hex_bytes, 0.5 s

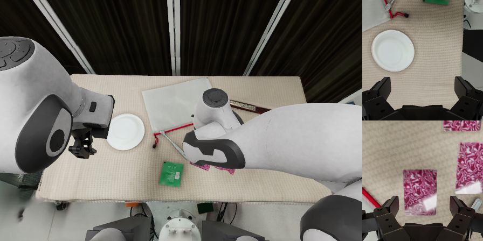R 106 784 263, 0 100 0, -37 -1 -93, 70. L -218 523 176, -2 100 1, -6 1 -100, 85. Camera 835, 3 92 39, 100 -3 0

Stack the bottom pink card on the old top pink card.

7E07C380D8008008002BF800800800800800800002
